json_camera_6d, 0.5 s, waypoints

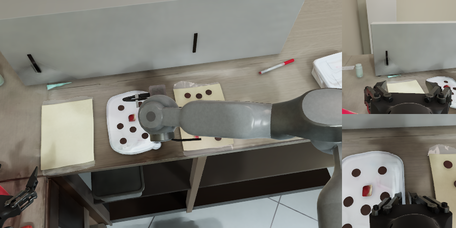R -43 10 1025, -7 2 100, 99 -14 7, 17. L -361 127 743, 7 -71 70, 100 6 -4, 89. Camera 916, 0 -48 -88
{"right": {"position": [-0.043, 0.010, 1.025], "rotation": [-0.142, -0.990, 0.014, 0.987, -0.140, 0.074], "gripper": 0.017}, "left": {"position": [-0.361, 0.127, 0.743], "rotation": [0.013, -0.699, -0.715, 0.997, 0.062, -0.043], "gripper": 0.089}}

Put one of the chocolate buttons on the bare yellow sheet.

{"right": {"position": [-0.031, -0.009, 0.982], "rotation": [-0.140, -0.990, 0.016, 0.988, -0.138, 0.075], "gripper": 0.018}, "left": {"position": [-0.321, 0.114, 0.775], "rotation": [0.072, -0.787, -0.613, 0.991, 0.128, -0.048], "gripper": 0.077}}
